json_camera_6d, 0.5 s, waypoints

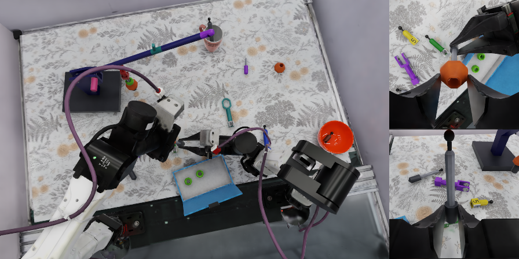R -39 43 778, -100 -6 1, 6 -99 11, 18. L -75 30 679, 44 -20 87, 80 52 -29, 37. Camera 883, 0 -18 -98
{"right": {"position": [-0.039, 0.043, 0.778], "rotation": [-0.008, -0.110, -0.994, 0.057, -0.992, 0.109], "gripper": 0.018}, "left": {"position": [-0.075, 0.030, 0.679], "rotation": [0.403, -0.828, -0.390, 0.801, 0.525, -0.288], "gripper": 0.037}}

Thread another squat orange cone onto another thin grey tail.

{"right": {"position": [-0.038, 0.043, 0.778], "rotation": [-0.008, -0.110, -0.994, 0.057, -0.992, 0.109], "gripper": 0.000}, "left": {"position": [-0.072, 0.029, 0.683], "rotation": [0.402, -0.823, -0.401, 0.799, 0.530, -0.285], "gripper": 0.000}}
